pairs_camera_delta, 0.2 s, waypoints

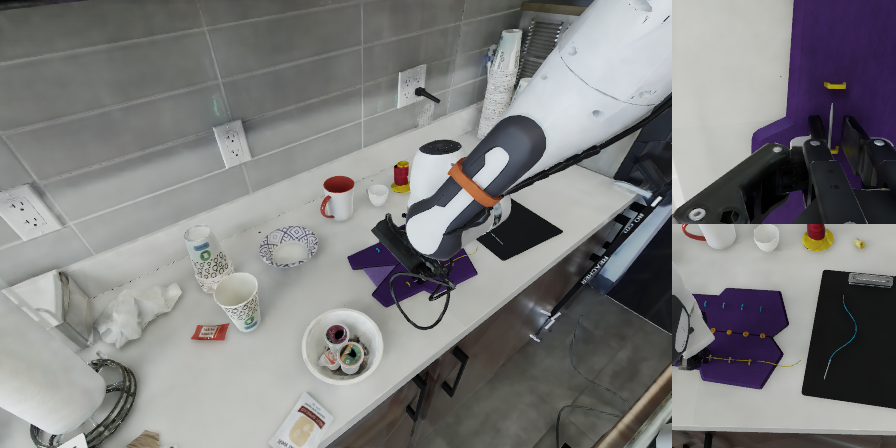R 198 126 776, 6 75 65, -47 -55 69, 18. Camera 631, -6 -76 -65

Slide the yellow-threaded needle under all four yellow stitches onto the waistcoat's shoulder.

position x=-2 y=+0 z=-1 rotation rx=-0.4 ry=+0.2 rz=-0.3 grip=-18
